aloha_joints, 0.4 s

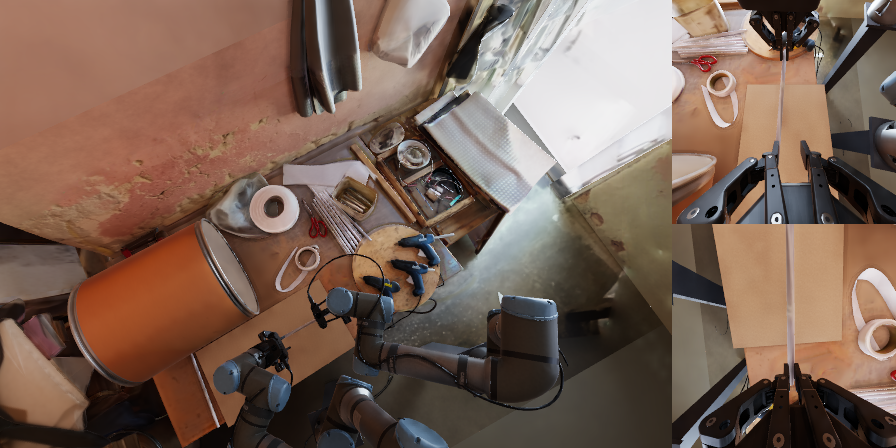R joints -29 -109 -97 -65 90 -37, 399 144 135, 0 0 -100, 99 13 0, 10. L joints -41 -72 -127 -85 71 130, 346 369 187, 9 -41 -91, -98 -21 0, 36. Camera 345 183 1400, 27 -10 -96, -34 -94 0
[-0.711, -1.265, -2.218, -1.477, 1.236, 2.263, 0.41, -0.506, -1.910, -1.696, -1.135, 1.574, -0.638, 0.12]

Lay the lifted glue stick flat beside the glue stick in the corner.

[-0.722, -1.271, -2.215, -1.476, 1.236, 2.265, 0.41, -0.479, -1.911, -1.683, -1.146, 1.573, -0.672, 0.00]
